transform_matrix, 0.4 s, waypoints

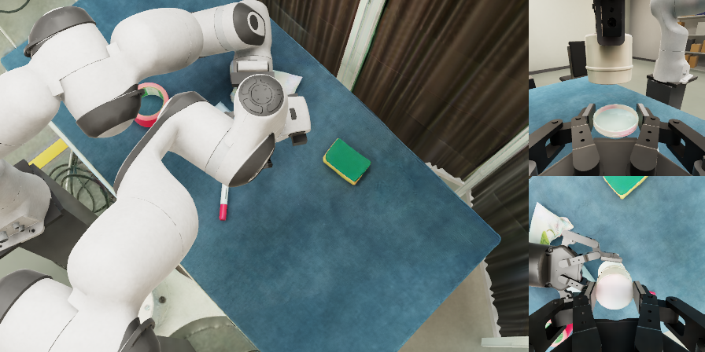R 488 -33 219, 6 10 -99, -44 -89 -12, 43. L 491 -14 127, -57 -80 -17, -81 58 0, 49. Camera 247 -359 1364, 17 22 -96, 79 -61 0
right matrix: 0.896 -0.440 0.057 0.488 -0.444 -0.890 0.102 -0.033 0.006 -0.117 -0.993 0.219; gripper: 0.043
left matrix: -0.100 -0.813 -0.574 0.491 -0.135 0.583 -0.801 -0.014 0.986 -0.002 -0.168 0.127; gripper: 0.049

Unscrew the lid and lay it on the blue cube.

right matrix: 0.944 -0.228 0.238 0.469 -0.318 -0.820 0.477 -0.048 0.086 -0.526 -0.846 0.216; gripper: 0.003
left matrix: -0.082 -0.877 -0.474 0.486 -0.154 0.481 -0.863 0.041 0.985 0.002 -0.174 0.121; gripper: 0.009
